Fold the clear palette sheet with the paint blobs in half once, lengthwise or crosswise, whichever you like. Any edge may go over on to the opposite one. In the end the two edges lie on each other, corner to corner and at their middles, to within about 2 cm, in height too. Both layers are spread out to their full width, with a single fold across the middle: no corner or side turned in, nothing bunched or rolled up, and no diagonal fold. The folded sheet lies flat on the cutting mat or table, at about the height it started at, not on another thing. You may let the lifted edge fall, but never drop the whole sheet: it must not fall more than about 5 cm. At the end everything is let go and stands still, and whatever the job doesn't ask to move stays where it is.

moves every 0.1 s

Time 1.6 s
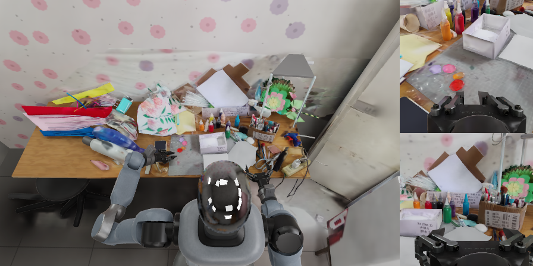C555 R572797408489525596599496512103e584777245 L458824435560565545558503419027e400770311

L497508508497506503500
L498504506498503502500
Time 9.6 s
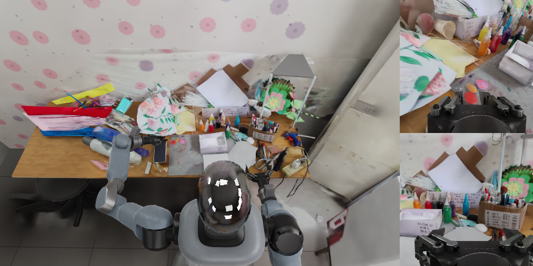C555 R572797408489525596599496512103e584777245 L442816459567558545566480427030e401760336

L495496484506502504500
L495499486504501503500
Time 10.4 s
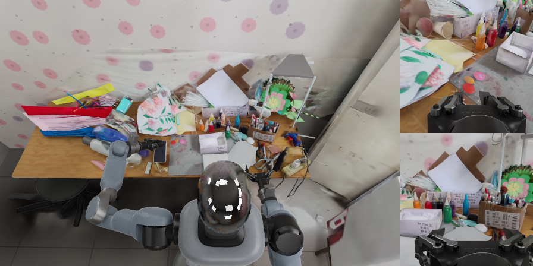C555 R572797408489525596599496512103e584777245 L439815452563559550566492426030e394758324

L498499496
L500499498
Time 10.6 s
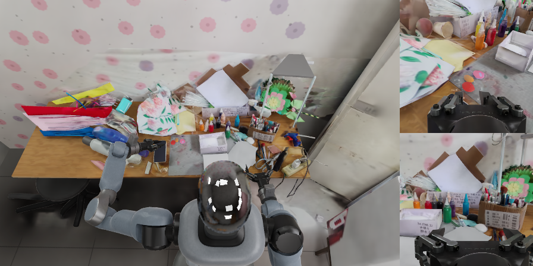C555 R572797408489525596599496512103e584777245 L438815451563559550566493425030e394758323

hold
hold
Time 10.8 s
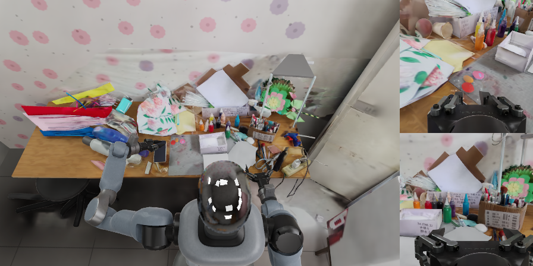C555 R572797408489525596599496512103e584777245 L439815451563559550566493425030e394758323

hold
hold
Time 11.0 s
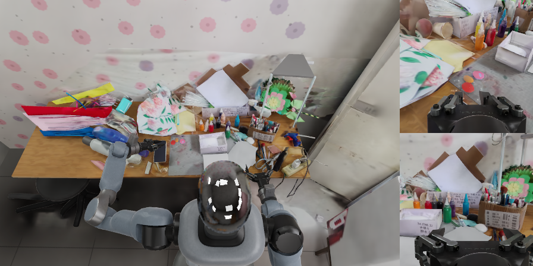C555 R572797408489525596599496512103e584777245 L438815451563559551566493425030e394758323

hold
hold
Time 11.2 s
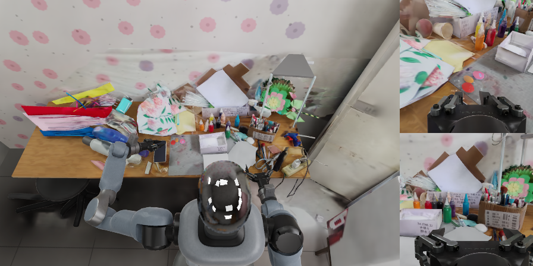C555 R572797408489525596599496512103e584777245 L438815451563559551566493425030e394758323

hold
hold
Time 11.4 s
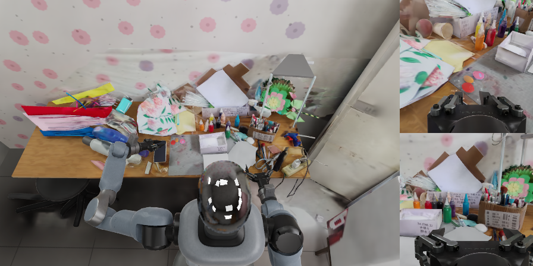C555 R572797408489525596599496512103e584777245 L438815451563559551566493425030e394758323

hold
hold
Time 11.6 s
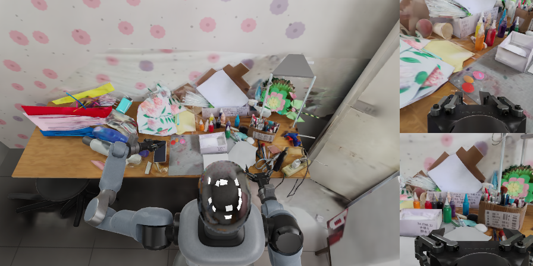C555 R572797408489525596599496512103e584777245 L438815451563559551566493425030e394758323

hold
hold
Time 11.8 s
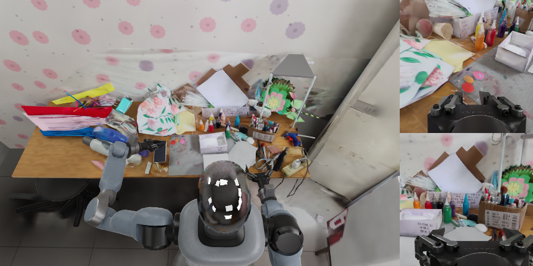C555 R572797408489525596599496512103e584777245 L438815451563559551566493425030e394758323

done
